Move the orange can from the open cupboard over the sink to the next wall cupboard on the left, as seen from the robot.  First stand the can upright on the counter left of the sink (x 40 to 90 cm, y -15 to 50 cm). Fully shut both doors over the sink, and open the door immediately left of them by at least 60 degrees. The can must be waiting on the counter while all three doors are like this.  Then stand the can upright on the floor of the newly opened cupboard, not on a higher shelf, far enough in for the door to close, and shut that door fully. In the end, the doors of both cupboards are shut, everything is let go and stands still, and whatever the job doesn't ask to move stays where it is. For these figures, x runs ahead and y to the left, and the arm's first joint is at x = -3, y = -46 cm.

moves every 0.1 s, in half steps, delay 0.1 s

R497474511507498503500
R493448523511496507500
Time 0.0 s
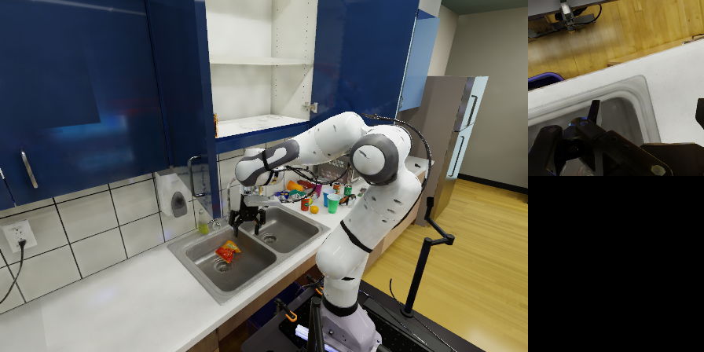C522 R480649457489596473414477454088e573542401

R489404542525492513500
R485366559532488518500
R485338571539484521500
R487324574541484521500
R493322575542484519500
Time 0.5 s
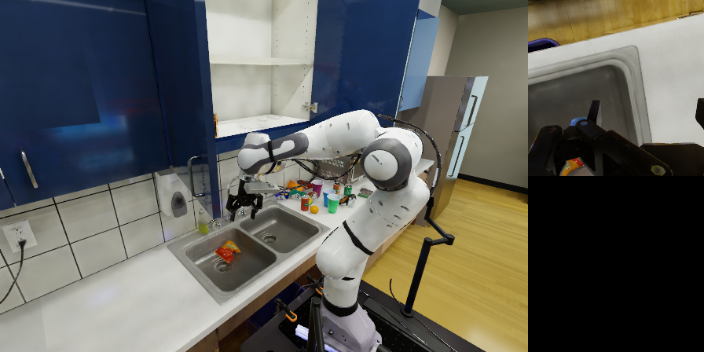C522 R476631465480597488419477446088e578543397

R493324575542484519500
R491326576541484517500
R488328578541486517500
R484330581543486516500
R479330584544488517500
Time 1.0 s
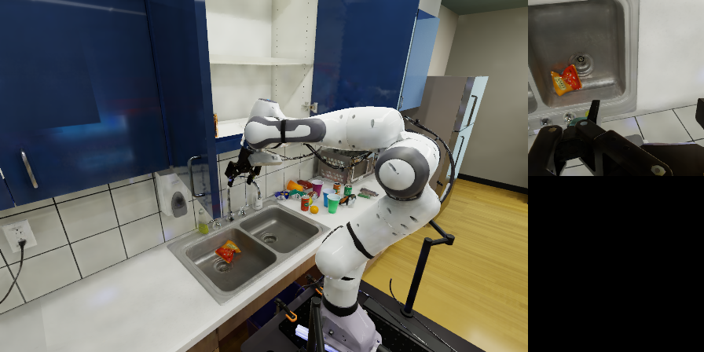C522 R472599478466594511427482434088e584546391

R474330587545490519500
R471328586545492519500
R469328587547494518500
R463330589548496520500
R456338589545502519500
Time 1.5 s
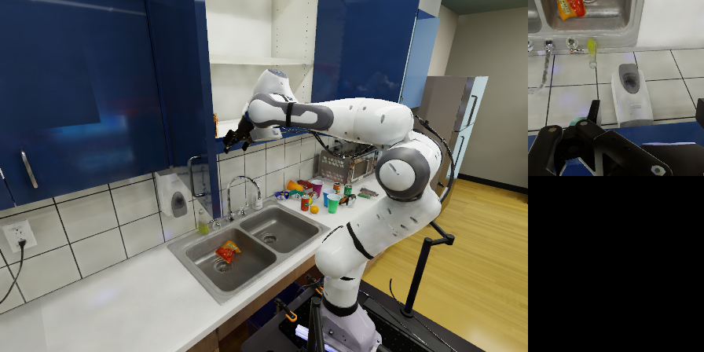C522 R467568491452581534432490427088e584546390

R451346587545506519500
R449378574537512517500
R451404561530516514500
R463440542518514510500
R476464529510510505500
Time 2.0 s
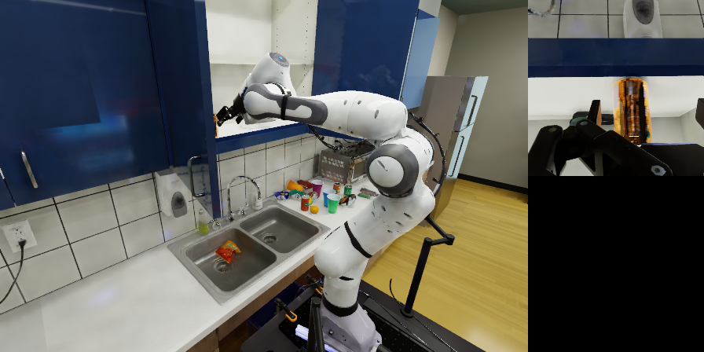C522 R460545502445564553430498429088e579545392

R488478522506506501500
R495480519504506500500
R496482517504506500500
R496486512
R495492508
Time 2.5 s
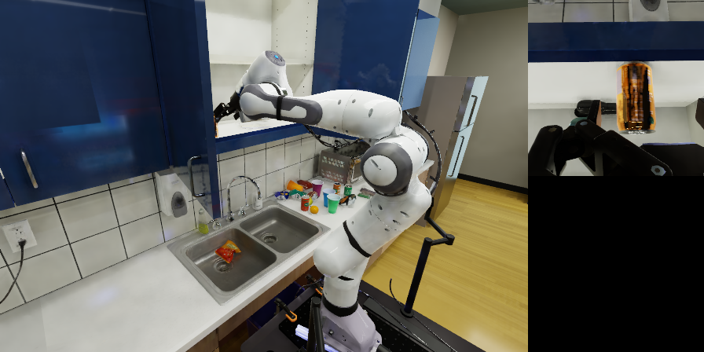C522 R458542504445562556428499431088e577544393

R498498504
hold
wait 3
R479508520
R459516540
R428528573
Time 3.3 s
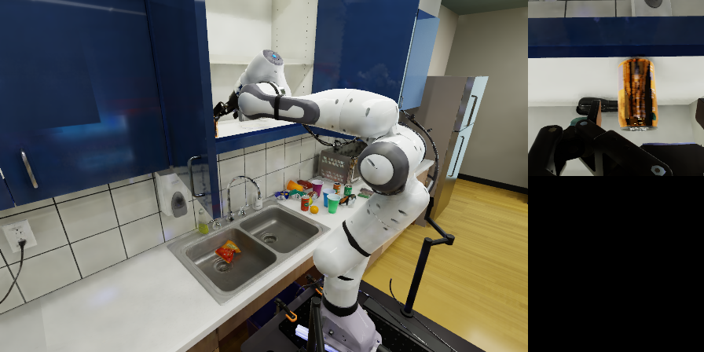C522 R457541506446562557427500432088e574543395

R405536597
R402536601
R407530593
R428516570
R448504549
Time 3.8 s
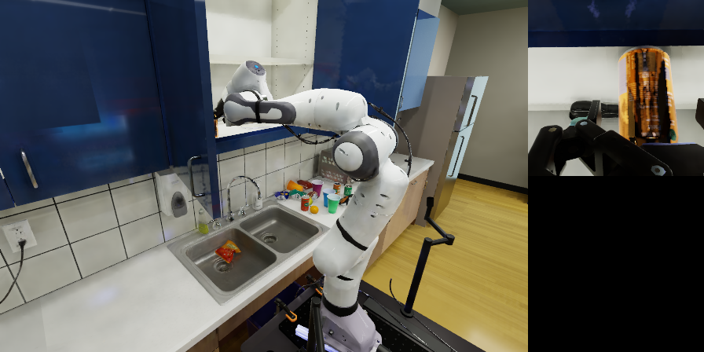C522 R443549521446562557427500432088e563541406

R469494526501498502460
R485490510501498502460
R494490501501498502460
R496492498500500500460
R498494497500500500460
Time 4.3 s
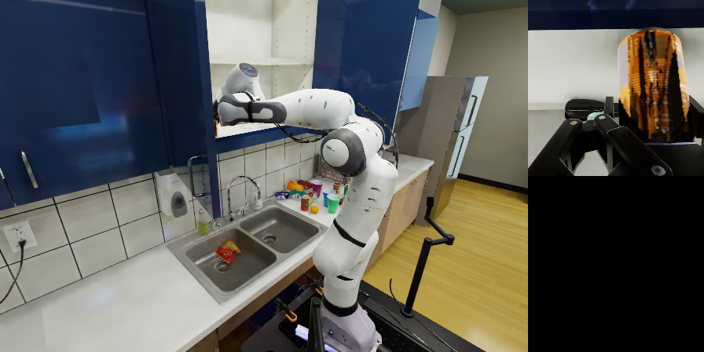C522 R438549526446562557427500432062e558541412

R499498498500500500460
R499498498500500500460
R499498498500500500460
hold
hold
hold
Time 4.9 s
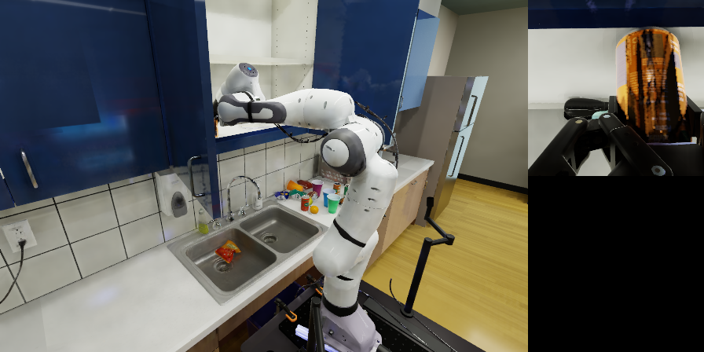C522 R438549526446562557427500431059e558541412

hold
R500476500
R500454500
R500456500
R501468502
R499484503
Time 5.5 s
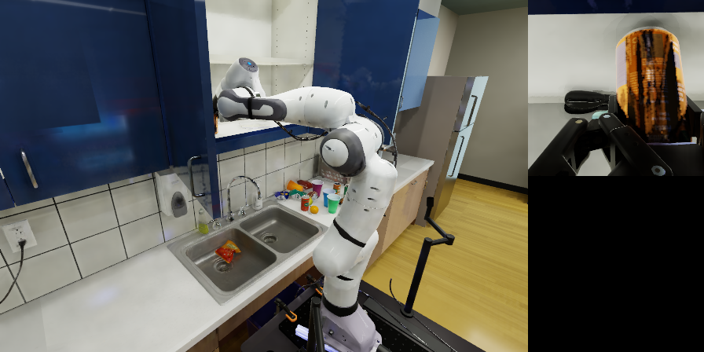C522 R438544525446561557427500432059e558541413

R499496503
hold
hold
hold
hold
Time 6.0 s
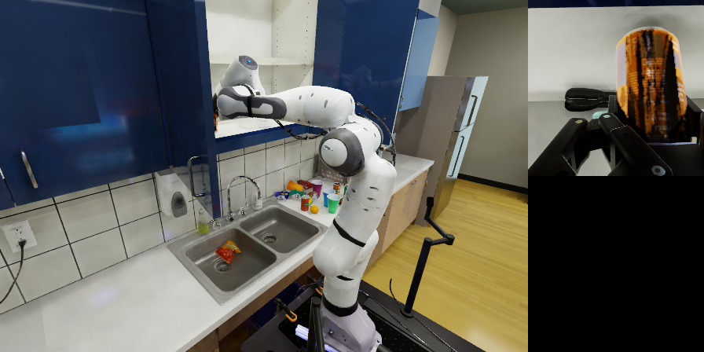C522 R437544526446561557427499432059e557541413

R521492480500490500490
R540486459500482500490
R565492427500472500490
R588502398500466500490
R597532376498468501490
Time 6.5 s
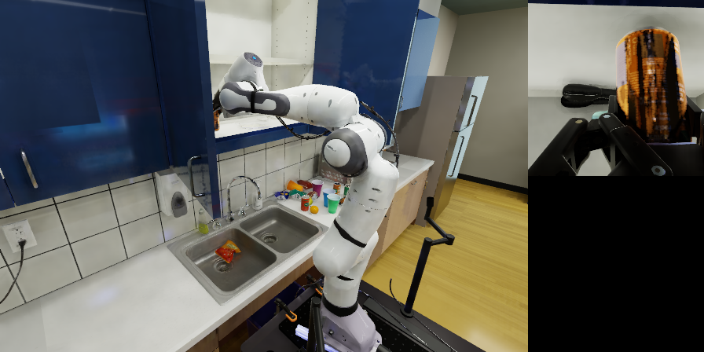C522 R441541523443562554432501427059e561541410

R597560364498472501490
R587602359498480501490
R577634358498488504490
R561662368499496506490
R551676377500502507490
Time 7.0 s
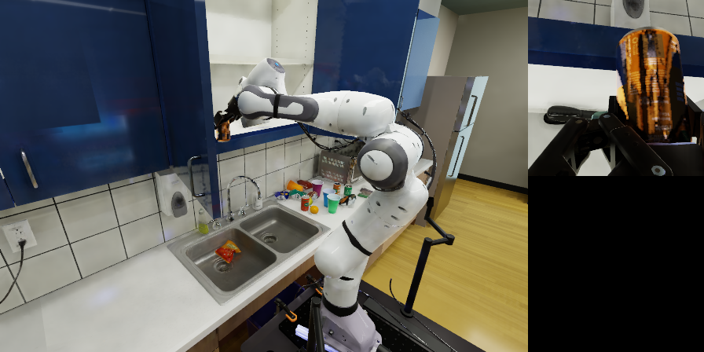C522 R453550502438563547441502419059e577544395

R538686387500510507490
R533688397500518507490
R528688409501524509490
R529686421503528508490
R524684433503530508490
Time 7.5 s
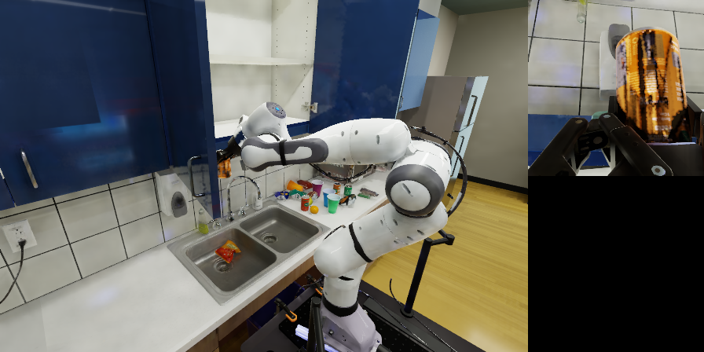C522 R454582482441564549436501423059e584550380

R520682441503530508490
R510676451504528507490
R501672457504528507490
R488668465503526508490
R476666473503524508490
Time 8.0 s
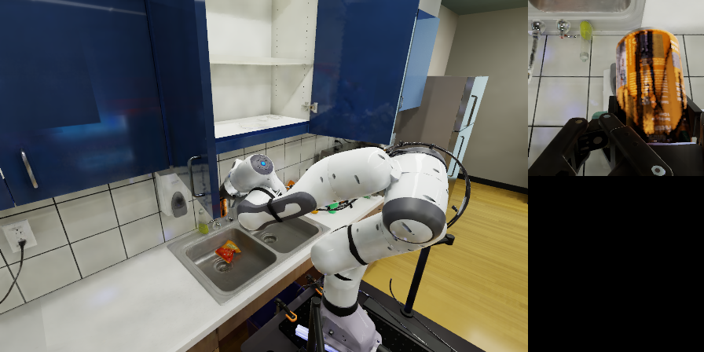C522 R451617468449563558426502433059e574555367

R460662480503520508490
R449658487500518507490
R433650495500514507490
R420640500500512507490
R404630505500510507490
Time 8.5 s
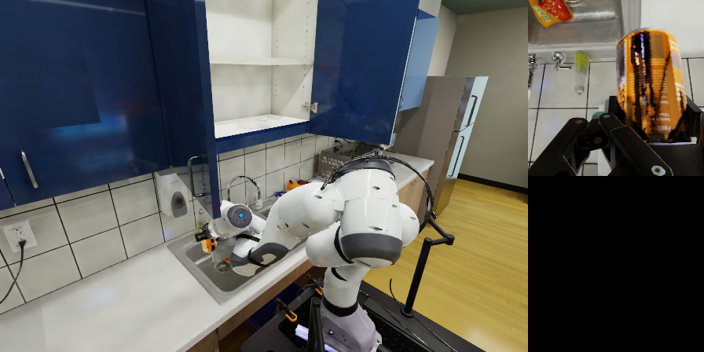C522 R439649458454563563420502439059e548561360

R397624512501508506490
R389616522504506507490
R384612530509504506490
R378610538510502505490
R374610543512500504490
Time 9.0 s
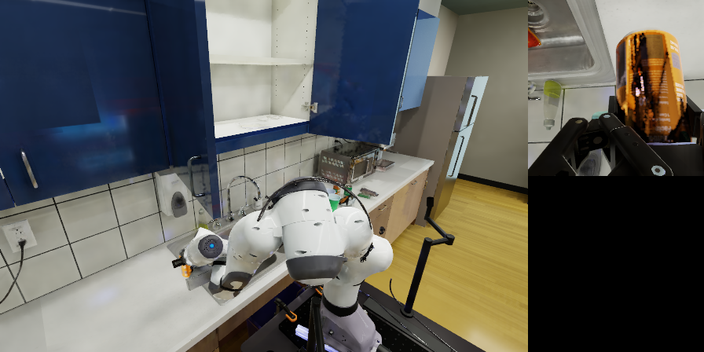C522 R417675453454566559420499439059e519574362

R367608547512496504490
R365606551512494504490
R382606552510494505490
R401606550509496504490
R434598546509498504490
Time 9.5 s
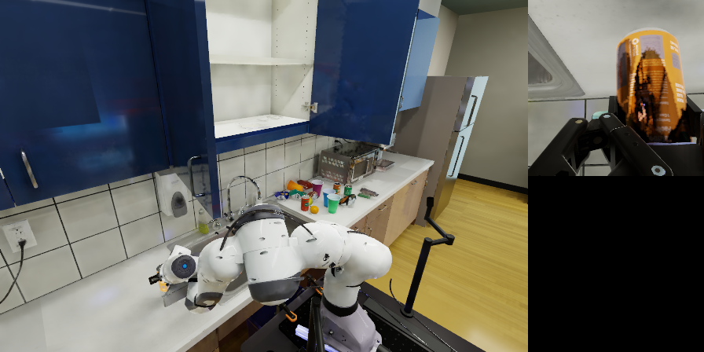C522 R392694454450565558423498436059e500593368

R460588541509500504490
R484566538508502502490
R499546536508502502490
R508532535508504502490
R512524538507504503490
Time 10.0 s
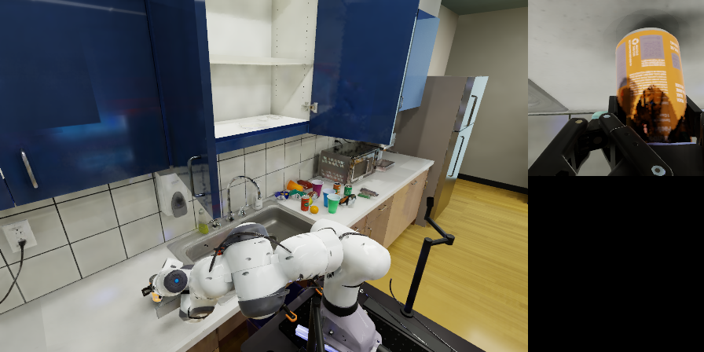C522 R383708455448564557425499434059e492608372

R514516538506504501529
R517510539506504501529
R520504539506504501529
R522504538506504501522
R524504539506504501512
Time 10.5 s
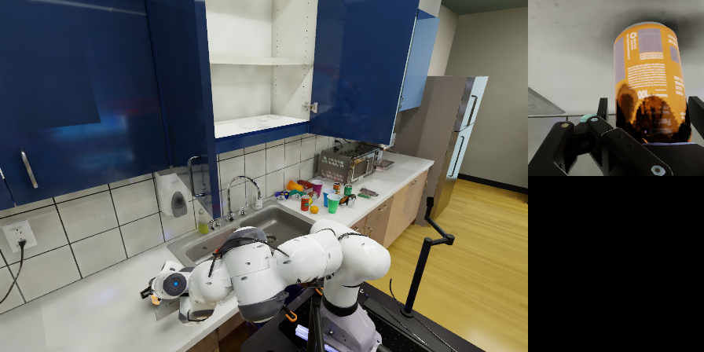C522 R381710455448563557425499434080e492611372

R524506539506504501500
R524504535506504499500
R519502526506500499500
R513498513
R508498505
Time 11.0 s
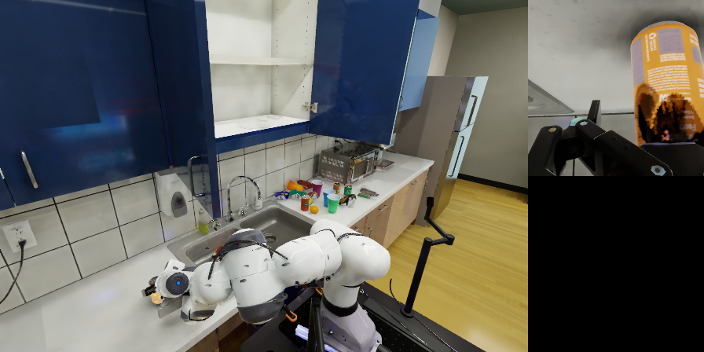C522 R383711459449562560424499435088e491612372

R506498499
R503498498
R502496496
R502498496
R502498496
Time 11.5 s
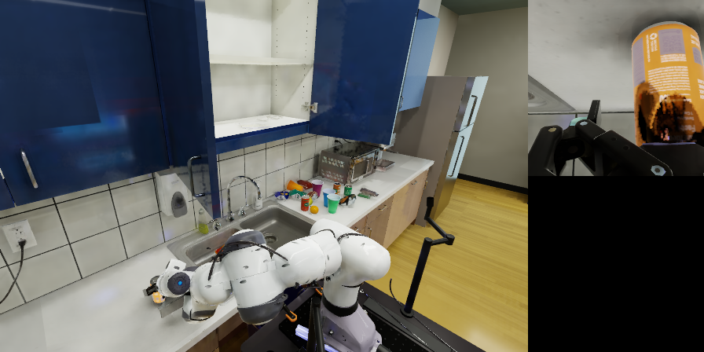C522 R384711460449561560424500435088e491613372

R501498497
hold
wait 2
R514480482
R532464464
R561432436
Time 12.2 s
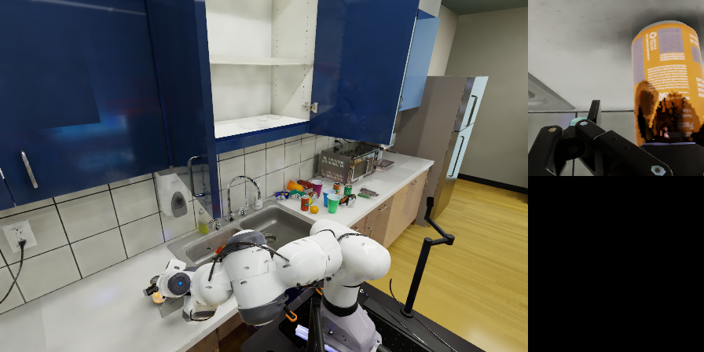C522 R384710460449561560424501435088e492613371

R585410414
R610392401494502501500
R629384396493502500500
R641384401490502499500
R648388408489504497500
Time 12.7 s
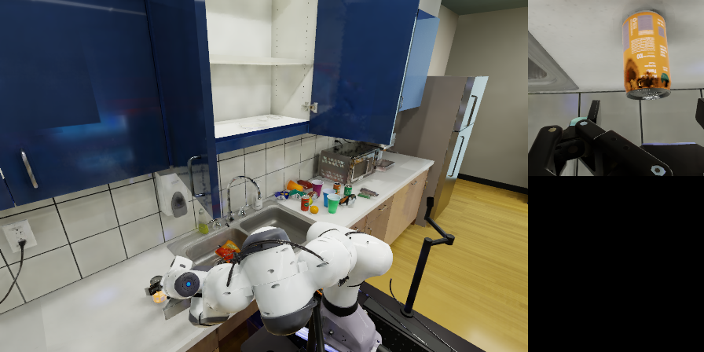C522 R397691444446558561425499434088e508599356

R648392413489504497500
R646394414490504495500
R644396413490502495500
R639396413491502496500
R633394415492502498500
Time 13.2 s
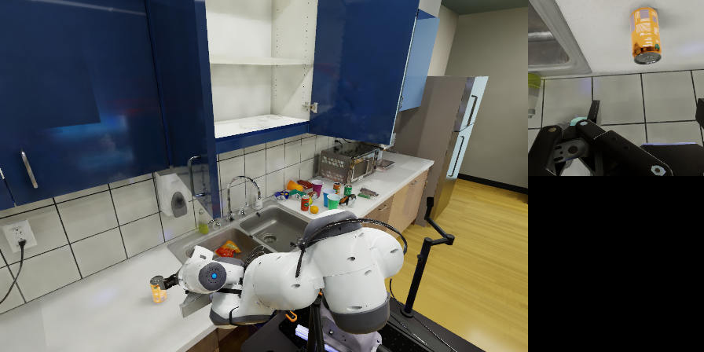C522 R420668428446558561424496435088e542582345

R627392416492500498500
R621386418496500500500
R613378420
R606364425501502506500
R603352427506502510500
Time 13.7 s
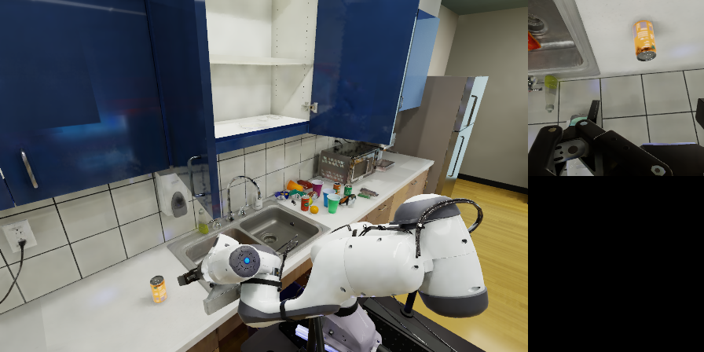C522 R444648411447563557424494436088e584577348

R599340432510502513500
R596332435513502513500
R592324440516504514500
R586318442517504513500
R576310444519506512500
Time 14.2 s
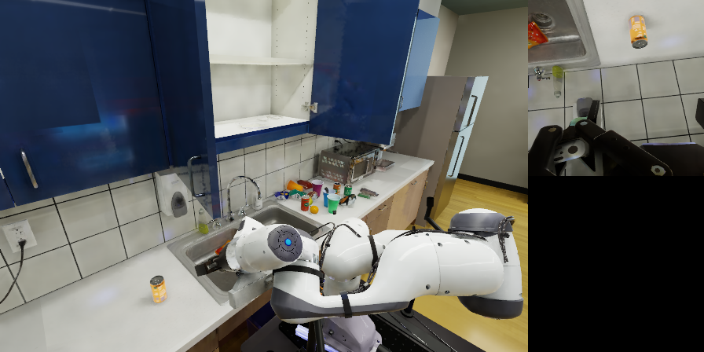C522 R461626397445562555425491435088e615590358

R565304445521506511500
R545302455524508511500
R530302465524508511500e483496480
R511296476525508510500e463470471
R499290487525508510500
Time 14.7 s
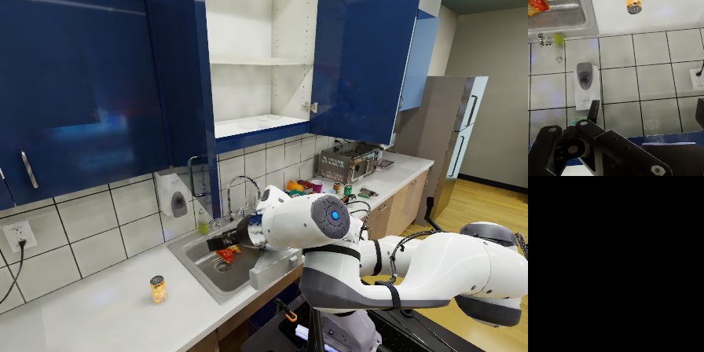C522 R473592386440552560426493433088e623600361

R487288498524510509500
R479286508522510505500
R470290521519510505500
R467292530515508502500
R466302540511508503500
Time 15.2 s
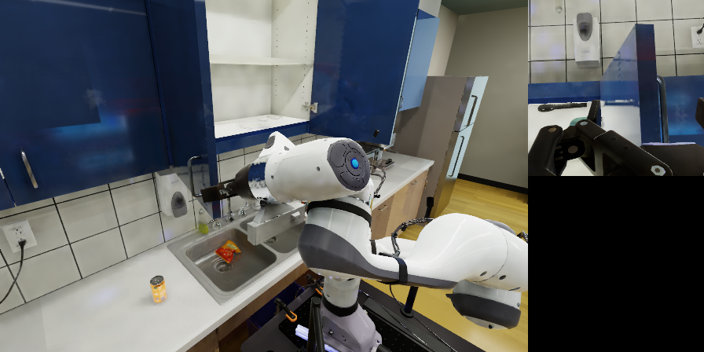C522 R472558386438541567426498433088e615593356

R466310547507508500500
R469338545504506500500
R470362540504506500500
R480402524504506500500
R490434511506506501500
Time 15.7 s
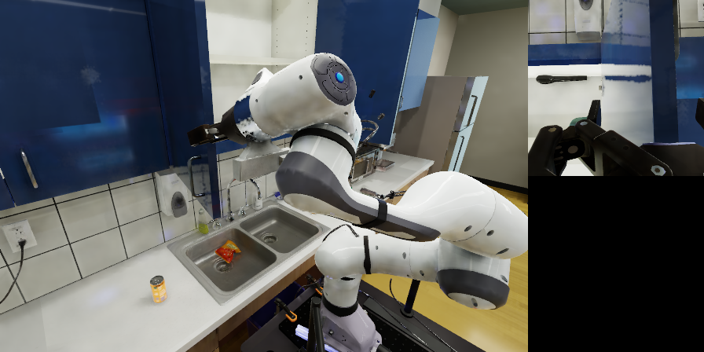C522 R466532395438539568426499433088e604580355

R500454500506506501500
R508462497507508503500
R511464498507508503500
R509466499507508503500
R506472499504506502500
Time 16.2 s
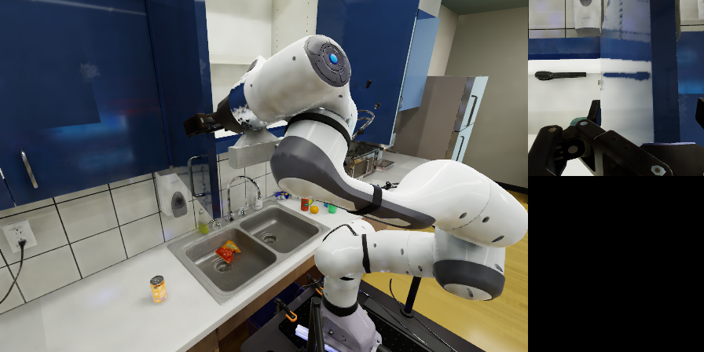C522 R464529395438539568426499433088e601576356

R500480500502506503500
R497490502
R496498500
R494504499
R498504497
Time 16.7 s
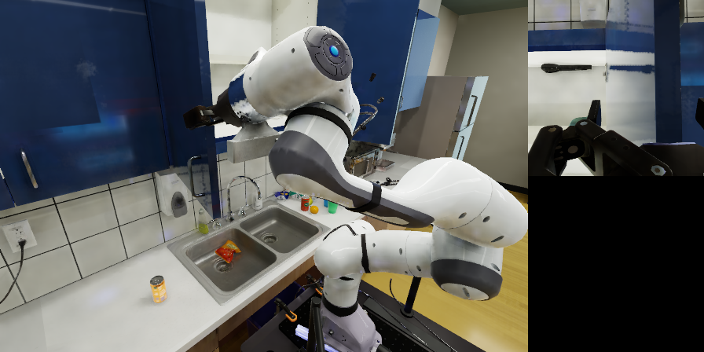C522 R465525396440537571424500435088e599575355

R501504497
hold
hold
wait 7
R521502511
R538502523500502500500
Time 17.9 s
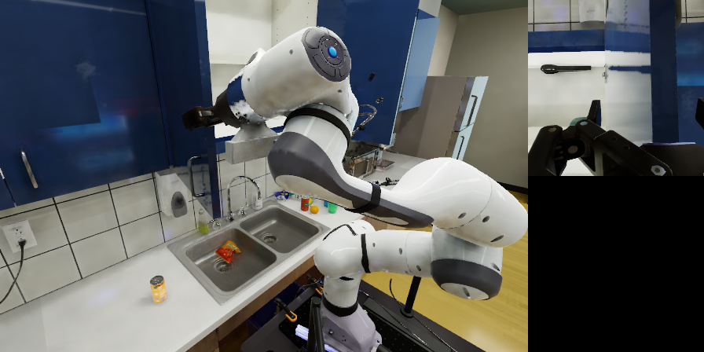C522 R465525395440537571424500435088e600575355

R558502537
R573502546502504499500
R597504565502506499500
R616506581503506498500
R633506604503508498500
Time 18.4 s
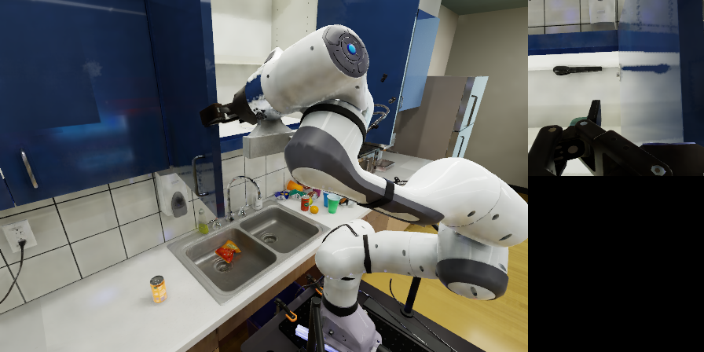C522 R475524401442538572422498438088e605578357

R640508620504508500500
R636510632506510499500
R630512638506510499500
R618512644506510499500
R607512645506508499500
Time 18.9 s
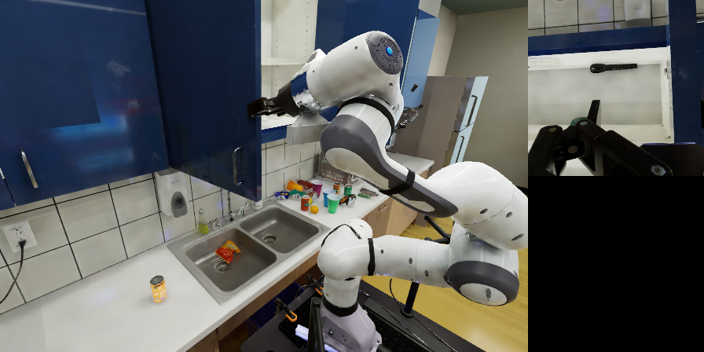C522 R499524423448537577417498444088e616586361

R592512652507506500500
R580510655507504500500
R567510661509504499500
R557508664509504499500
R545508667509506499500
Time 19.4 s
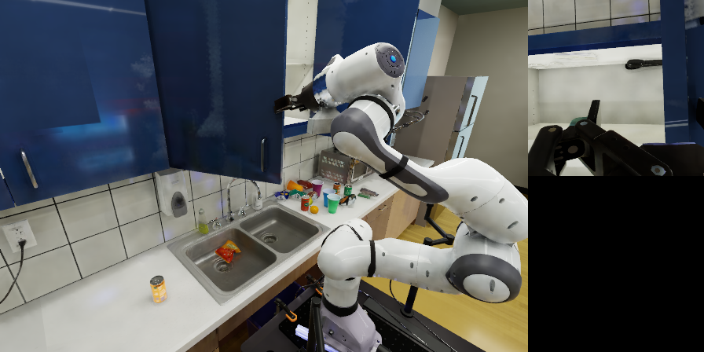C522 R516524452453536580413498450088e620589363

R536506671509506499500
R523504677509508499500
R511502681509508499500
R499500684509508499500
R490498688509508499500
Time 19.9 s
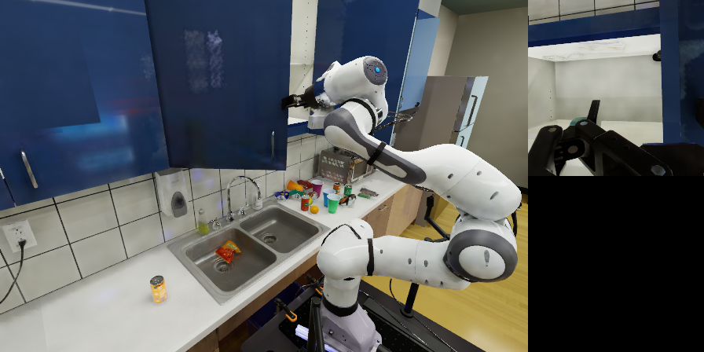C522 R522525482456532584411498454088e618582368

R477498686509508499500
R471494688509510499500e405376552
R461488687509510499500e392372565
R452482688510512501500
R442480687510512501500
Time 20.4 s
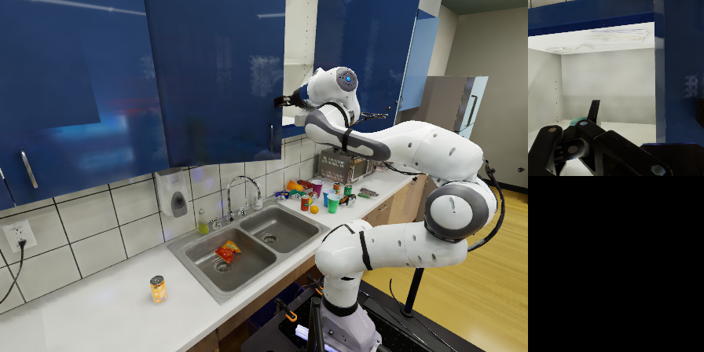C522 R517527513459529586410499457088e607564376

R433480683511512503500
R431478665509510504500
R433478650509510504500
R446476621509508504500
R459472596510508505500
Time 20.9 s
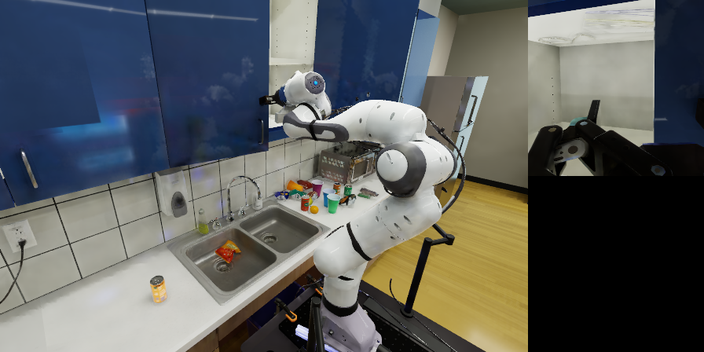C522 R503529540463526589408500461088e587547392

R469470576510506505500
R476470564510506505500
R484470550508504505500
R489472542508504505500
R494474536508504505500
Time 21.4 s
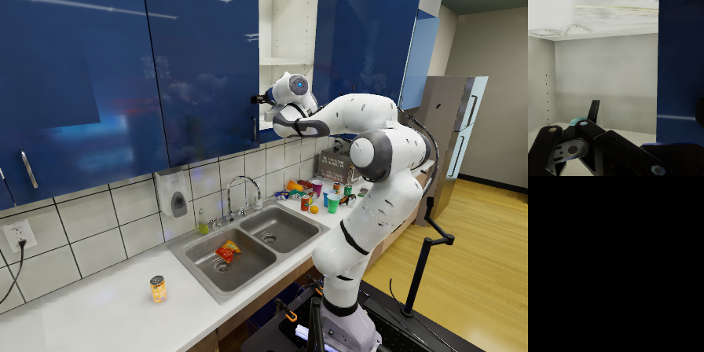C522 R495528552465524590407501463088e577542401

R497474533508504505500
R502476527508504505500
R504476521505502504500
R504478521505502504500
R504478521505502504500
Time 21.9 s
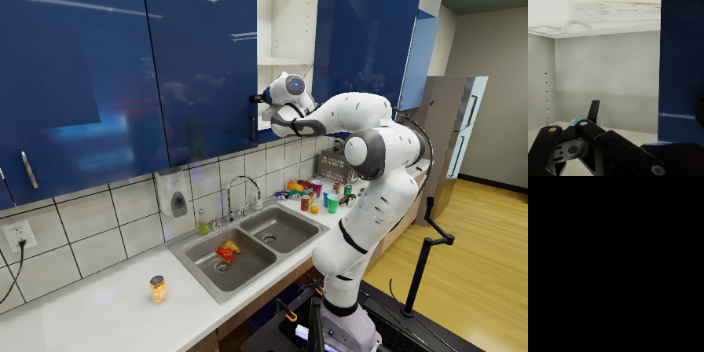C522 R494528554466524591407501464088e574542403

R504478521505502504500
R504478521505502504500
R503480520505500504500
R500500500500500500500
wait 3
R513500487
R525500473
R537500461
R548502449
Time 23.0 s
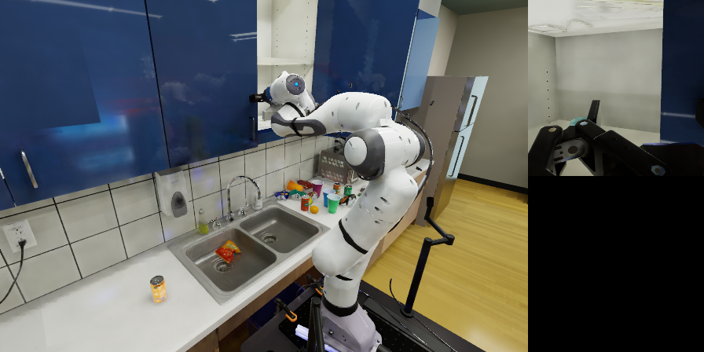C522 R494527554466523591406501465088e574542403

R544504454
R540508461
R531510474
R525512480
R521512485
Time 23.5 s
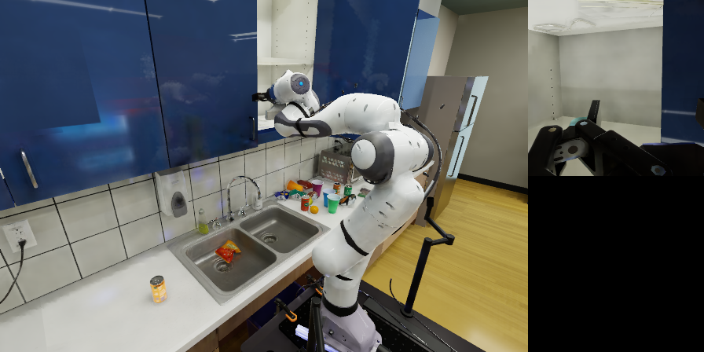C522 R498526549466522591406500465088e577543399

R521510485
R519508486
R514504489
R506502491
R500502496
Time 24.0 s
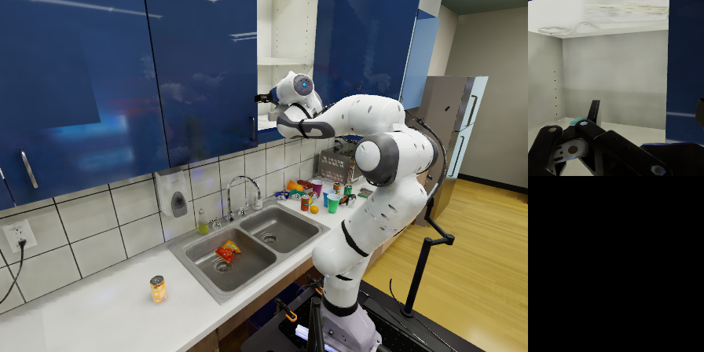C522 R501527548466523591406501465088e579543397

hold
R495500503
R496498505
R499498506
R499498506
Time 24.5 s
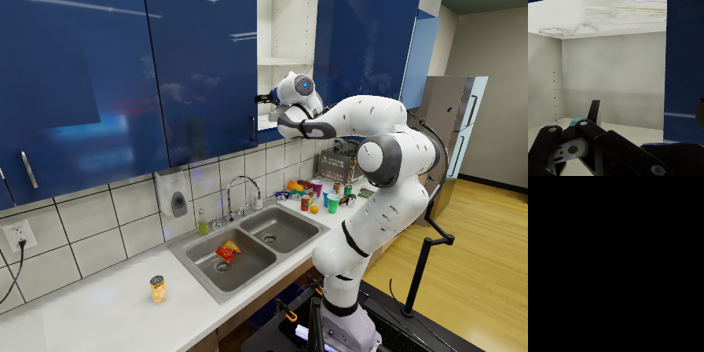C522 R500528547466524591406501465088e580544396

R499498506
R499498506
R498498504
R498496504
R498496504
R498496504
R498494504
R519478516493502497500
R539462528487506494500
R573438546476508491500
R595418559469510488500
R616408565467510488500
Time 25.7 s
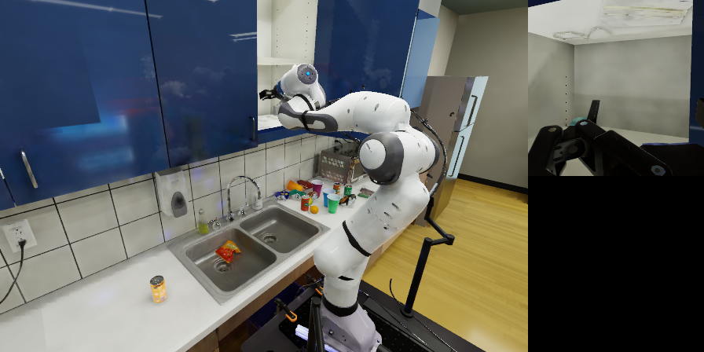C522 R506524550470529591405502468088e582544399

R624404567465512486500
R630408565469510488500
R633412563472508489500
R641422556478506490500
R646426548480506491500
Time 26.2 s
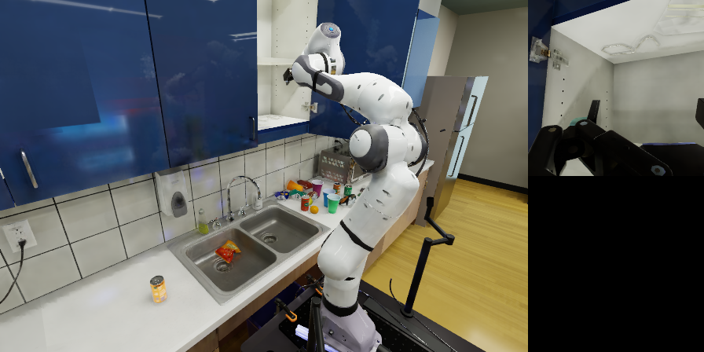C522 R537508561479552583403503474088e579542412

R653436537488504491500
R657442525493502493500
R661456513500498496500
R668466501503498498500
R675482490509496499500
